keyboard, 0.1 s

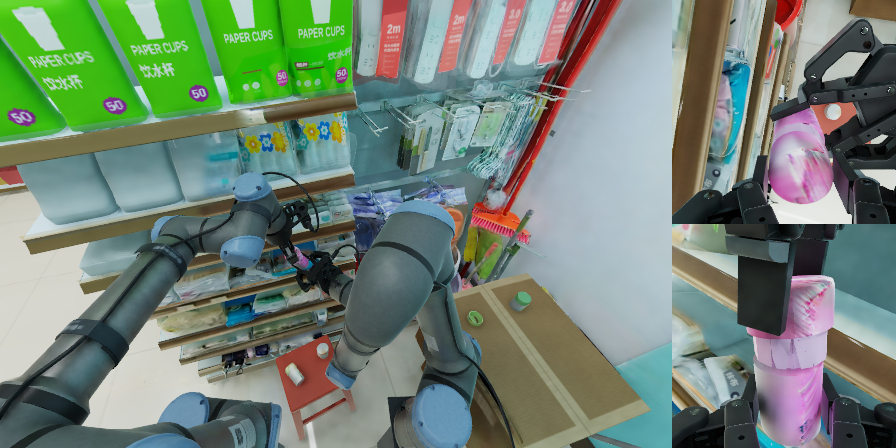R -137 721 524, -72 21 66, 58 -32 75, 41. L -153 659 507, 13 98 17, 46 9 -88, 47. Camera 1786, -2 72 69, 100 3 0

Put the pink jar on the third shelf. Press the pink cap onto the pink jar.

R> x40 L> d1 f3 w1 x40
